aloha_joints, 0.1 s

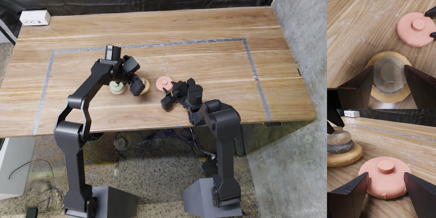R joints 9 130 51 63 -25 -7, 491 -93 24, 79 57 -25, 59 -81 1, 47. L joints -14 130 103 -33 25 36, 515 47 66, 35 -52 -78, -84 -55 -1, 40. Camera -13 -38 848, 43 -2 -90, -7 -100 -1
[-0.245, 2.272, 1.800, -0.570, 0.430, 0.632, 0.46, 0.162, 2.276, 0.888, 1.104, -0.445, -0.130, 0.55]

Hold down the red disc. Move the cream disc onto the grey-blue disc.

[-0.245, 2.273, 1.805, -0.578, 0.430, 0.632, 0.43, 0.176, 2.097, 0.858, 0.906, -0.439, -0.149, 0.55]
